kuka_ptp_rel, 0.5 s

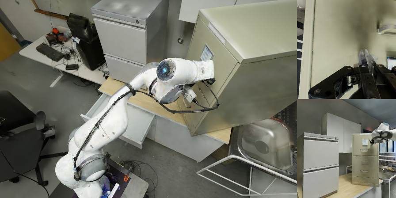R joints -14 9 -15 -69 5 136 -2, 685 -357 600, 76 -38 -53, 46 89 3, 0. Camera 102 -346 1116, 49 28 -82, 50 -87 0

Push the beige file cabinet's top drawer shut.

PTP_REL {A1 2.28, A2 -8.29, A3 -0.21, A4 -7.68, A5 -3.35, A6 -2.18, A7 3.03}
